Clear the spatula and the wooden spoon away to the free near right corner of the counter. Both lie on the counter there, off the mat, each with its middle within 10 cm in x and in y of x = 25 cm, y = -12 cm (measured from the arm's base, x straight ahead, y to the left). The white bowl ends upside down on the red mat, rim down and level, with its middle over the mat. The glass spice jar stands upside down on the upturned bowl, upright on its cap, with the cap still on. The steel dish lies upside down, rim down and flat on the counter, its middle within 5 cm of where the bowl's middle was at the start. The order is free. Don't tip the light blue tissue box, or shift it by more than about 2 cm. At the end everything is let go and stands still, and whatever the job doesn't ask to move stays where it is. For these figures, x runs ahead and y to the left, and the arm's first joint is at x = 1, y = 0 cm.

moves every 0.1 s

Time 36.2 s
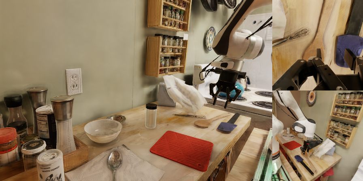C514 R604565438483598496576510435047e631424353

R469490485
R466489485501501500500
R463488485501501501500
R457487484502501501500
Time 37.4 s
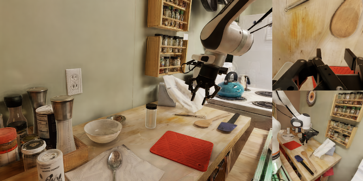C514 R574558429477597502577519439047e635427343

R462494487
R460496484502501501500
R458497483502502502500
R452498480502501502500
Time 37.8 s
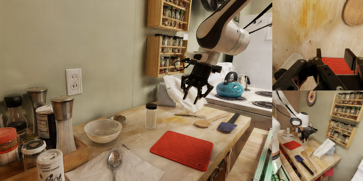C514 R562555425475597507577524441047e635427343

R461499482
R459500480501501502495
R457501479501501502495
R452501476502501502500e484498509
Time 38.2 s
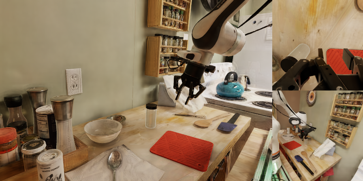C514 R552555420474596510577527443041e633427344

R460501479e485499506
R460502478501501502500
R459502479501502502500
R454503476501501503500
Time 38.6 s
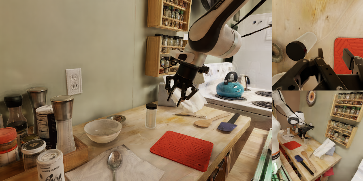C514 R542555414472595513577531445041e630427345

R461503480
R460504478500501502500
R459504476501501502500
R454504473502501502500
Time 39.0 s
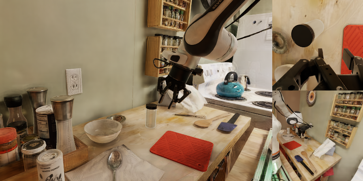C514 R533555409469594515577534445041e626427347

R462503477
R461504475501500501500
R460504475501500502500
R455504471502500502500
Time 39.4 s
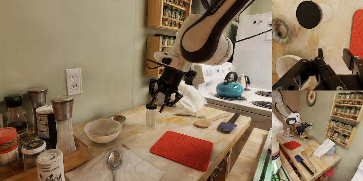C514 R522557402467593517577537448041e621428347

R463503476
R461503475502500502500e480510493
R460503476503500502500
R455504473504501502500
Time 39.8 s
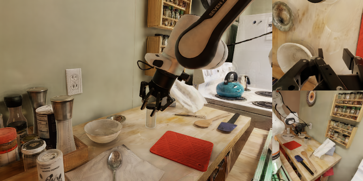C514 R513558394465592518577539449041e616430345

R463503478503501501500
R463505480504501501500
R464507482505501501500
R464508482505501501500
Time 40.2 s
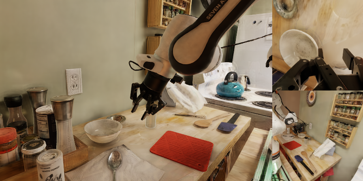C514 R504559388463591519576542451041e612434341

R466508483504501501500
R470508485504502500500
R474510489503502500500
R477511492
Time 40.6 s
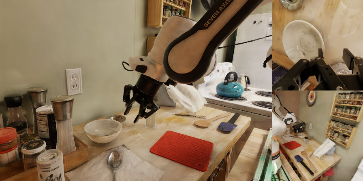C514 R499560385461589523576545453041e608438336

R480512493
R481512494
R481511493500502500500
R481511492
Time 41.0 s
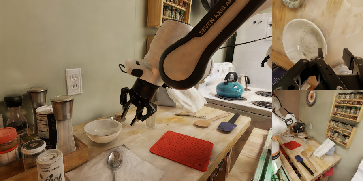C514 R496562385462589524577545455041e606441334

R482511492
R484509492
R486507493
R487505493
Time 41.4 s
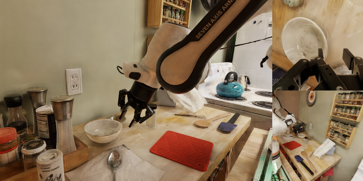C514 R495564385462589525577545455041e604443333

R488504493498502501500
R488504492498502501500
R490503494
R493502496
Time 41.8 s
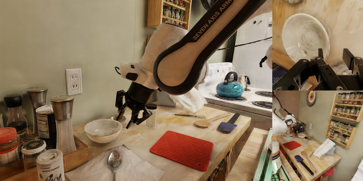C514 R492564383461589524576546453041e603443333

R497502498
hold
hold
hold
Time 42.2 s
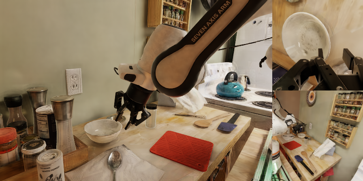C514 R492565383462589525575546453041e602444332

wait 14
R497506501
R493514503
R487525506
R482533508
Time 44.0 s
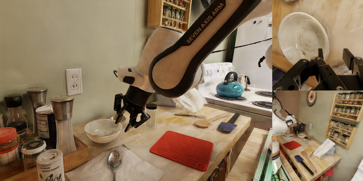C514 R491568383463590522576543451041e599445334

R480534510
R479532512504499502500
R482527510505499502500
R485522508505499502500
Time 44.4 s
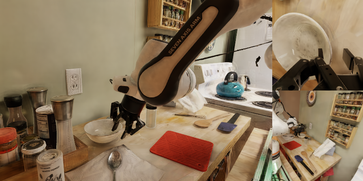C514 R488576385464591521576542450041e592449337

R488515505505499502460
R490509504505499503460
R491505503504499503462
R492504503504499503471
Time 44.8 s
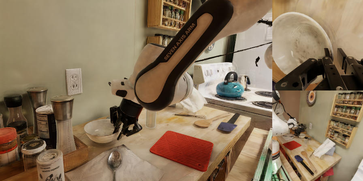C514 R486578386463591522576542451016e590451337

R493503503504499502481
R495505503504499502490
R497507501503499501494
R498507501503499500494
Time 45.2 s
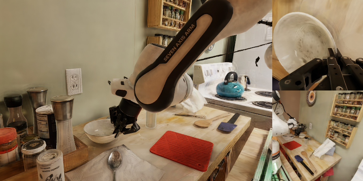C514 R485577386461589523575545452006e589451337

R498507501502499500494
R499506502
R499506501
R500506501
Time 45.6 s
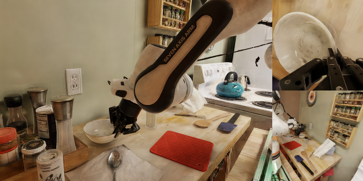C514 R485577386461589524575546453006e590452336

R500506501
R500493501
R500480501
R500468501
R500457501
R502464500
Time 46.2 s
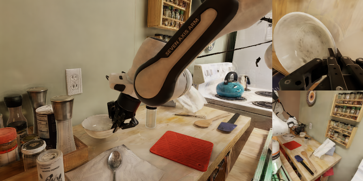C514 R483571387460588525576547454006e592451334

R505475499
R508486499
R509491501498502498494
R508492501498502498494
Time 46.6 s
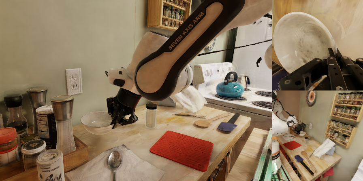C514 R483569386461588525576547454006e594450333

R507491501
R506491500
R505493498
R503496497
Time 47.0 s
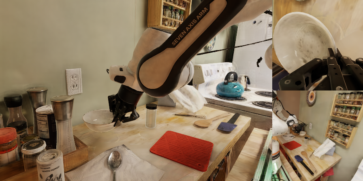C514 R485567387462589524576545453006e596448334

R502499498
hold
hold
R498502501
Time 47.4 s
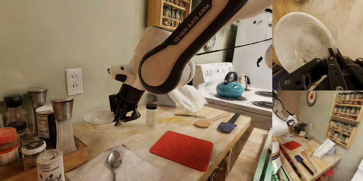C514 R486566386462589523576545452006e596447335

R498501501
R498501501
R498501501
R498501501
R498501501
R498501501
R498501501
R498501501
R498501501
R498501501
R498501501
R498500500
R498500500
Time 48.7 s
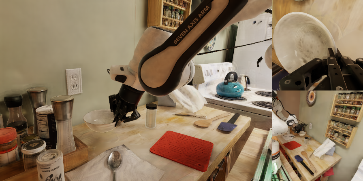C514 R485567386462589524576545453006e596447334

hold
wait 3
R503494500496502500494
R507489499492504499494
R514479498485506498494
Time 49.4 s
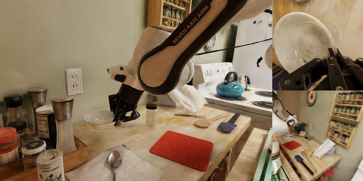C514 R485566387463590523575544451006e597447335

R520469495479508496494
R525461491474509496494
R530457488471509495494
R535459485469509495494
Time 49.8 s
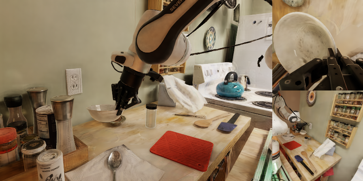C514 R488556389466594510571532437006e602438343

R539463483468509494494
R540467482468509494494
R539470480468509494494
R538476479468509494494
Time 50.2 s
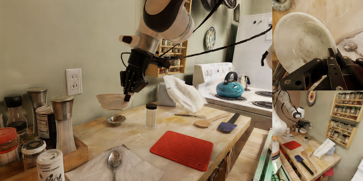C514 R495543389469594489563512424006e611428357

R537482477468508493494
R537490476468508493494
R536496477469507492494
R533499479470508493494
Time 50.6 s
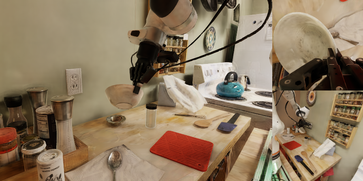C514 R503537387471589465555486418006e619423369

R531500480471508494494
R531502481472508495495
R531504482472507495494
R531506482472507495494
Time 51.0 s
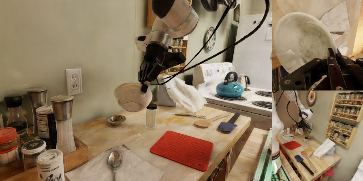C514 R509536386471581449547465418006e620423371

R530507482471507495494
R530509481470508496494
R529510482469508496494
R529510482469508496494
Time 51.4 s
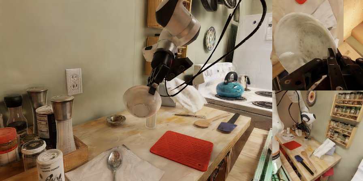C514 R516538384468567433535443426006e620423379

R529509482469508497494
R528508481468509497494
R527508481468509497494
R527507480467509497494
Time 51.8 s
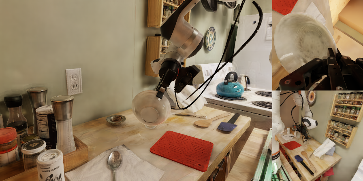C514 R523541384463551422525425439006e622424391

R527506480467509498494
R526504479466509498494
R526503479466510498494
R525502479466510498494e507522555
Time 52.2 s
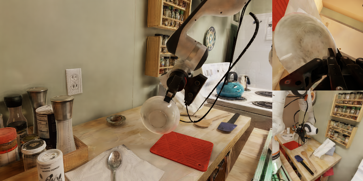C514 R530544384456532416516411457006e624428406

R525501479466510498494e507525554
R525500479467510498494
R524500477467509498494
R524501476467509498494
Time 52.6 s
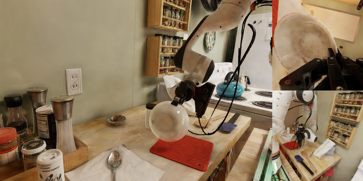C514 R536548383448513415509403480006e627435420

R524501477466510499494
R520504479471508500494
R515505480477506501494
R512504480482504502494
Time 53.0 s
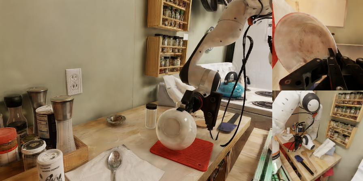C514 R541552383440498420505400499006e630444433

R510502480486501502494
R509500481489500502494
R508498481492498503494
R508499480493497503494
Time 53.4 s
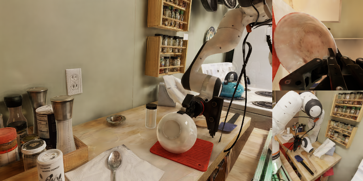C514 R541555383438493422505400505006e631450438

R508500479495496502494
R508502478495496502494
R508503477496496502494
R508503477496496502494
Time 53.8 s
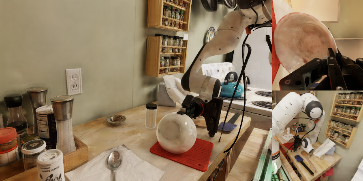C514 R541555384438491422506400506006e631451439

R508503477496497501494
R508503476496497501494
R508503476497497501494
R508502476497497501494
R508502476497497501494
R508502476497497501494
R508502476497497501494
R508499476497497501494
R508496476497497501494
R508496476497497501494
R508496476497497501494
R508496476497497501494
R508496476497497501494
R508496476497497501494
R508496476497497501494
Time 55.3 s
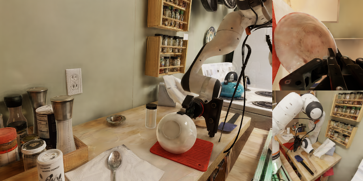C514 R541555384438491422507400507006e631452440

R508496476497497501494
R507497477497497501494
R506497483497498501494
R503497493
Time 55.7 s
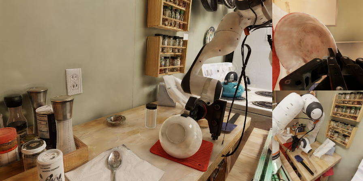C514 R543555377441489420507401508006e630452440

R501498501
R499498505
R499498505
R499498505
R499498505
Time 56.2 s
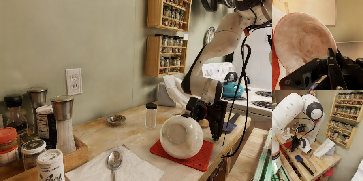C514 R544555377441488420507401509006e630452440

R499498504
R498498503
R498498501
R498499500
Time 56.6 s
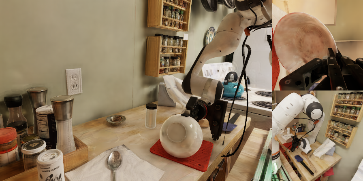C514 R544555378440488421507401509006e630453440

R499499499
R499499499
R499499499
R499501499
R499504499
R499504499
R499505498
R499505498500499500514
R500505498500499500507
